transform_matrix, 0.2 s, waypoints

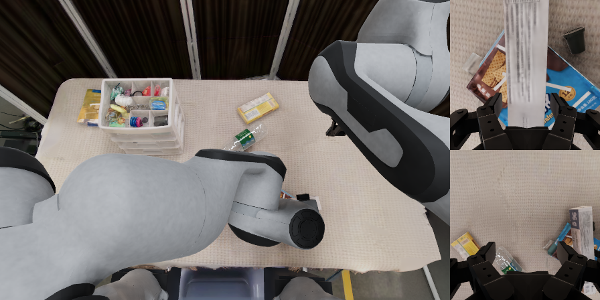R 464 -259 297, -2 -1 -100, -100 -1 2, 78. L 259 -137 75, 23 5 -97, -96 -16 -23, 61. Camera 150 -12 841, 37 2 -93, 5 -100 0
right matrix: 0.005 -1.000 -0.024 0.464 -1.000 -0.005 -0.013 -0.259 0.013 0.024 -1.000 0.297; gripper: 0.078
left matrix: 0.171 -0.958 0.229 0.259 -0.985 -0.164 0.050 -0.137 -0.010 -0.234 -0.972 0.075; gripper: 0.061

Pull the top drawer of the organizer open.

right matrix: 0.004 -1.000 -0.018 0.463 -1.000 -0.003 -0.014 -0.259 0.014 0.018 -1.000 0.297
left matrix: 0.183 -0.957 0.224 0.258 -0.983 -0.178 0.040 -0.139 0.002 -0.228 -0.974 0.075
